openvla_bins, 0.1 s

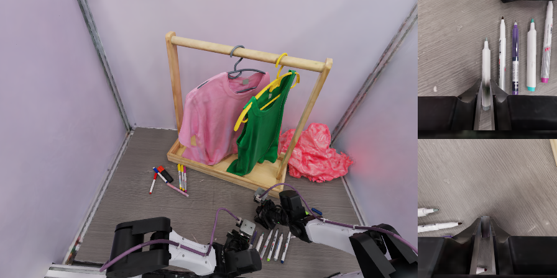R 199 324 860, -63 11 77, 60 -57 57, 12. L 106 402 783, 36 -5 93, 88 35 -32, 12. Camera 864, 1 -69 -73

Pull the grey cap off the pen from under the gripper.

128 128 128 128 128 128 62 129 128 127 128 130 128 77
